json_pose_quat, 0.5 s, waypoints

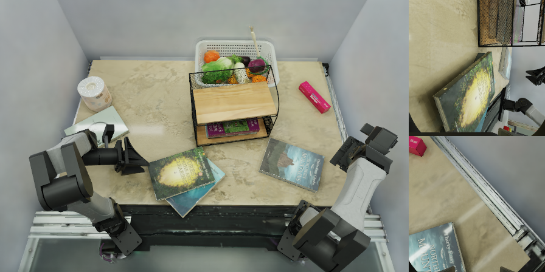R 173 -448 128, 41 -34 -84, -63 -77 0, 60. L 181 225 94, 23 -86 -45, 5 -45 89, 55. Camera -158 14 939, 49 0 -87, 1 -100 1
{"right": {"position": [0.173, -0.448, 0.128], "rotation": [0.095, 0.904, -0.324, 0.263], "gripper": 0.060}, "left": {"position": [0.181, 0.225, 0.094], "rotation": [0.517, 0.848, 0.082, 0.088], "gripper": 0.055}}

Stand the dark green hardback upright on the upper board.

{"right": {"rotation": [0.094, 0.904, -0.324, 0.263]}, "left": {"position": [0.165, 0.236, 0.060], "rotation": [0.522, 0.836, 0.141, 0.089]}}
